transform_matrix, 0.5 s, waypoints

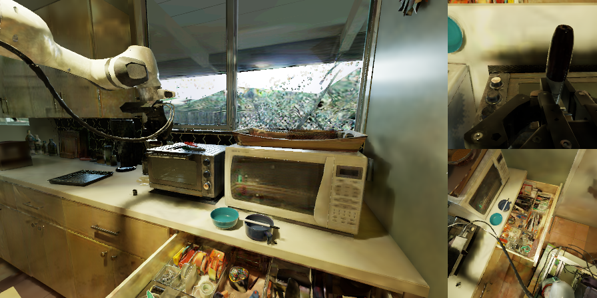R 554 -14 332, 23 3 -97, -13 99 0, 18. Camera 33 -602 431, 86 49 -17, 49 -87 0
matrix: -0.963 -0.132 0.234 0.554 -0.129 0.991 0.028 -0.014 -0.235 -0.003 -0.972 0.332; gripper: 0.018

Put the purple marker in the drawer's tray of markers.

matrix: -0.959 -0.122 0.254 0.561 -0.117 0.992 0.034 -0.023 -0.256 0.003 -0.967 0.346; gripper: 0.000
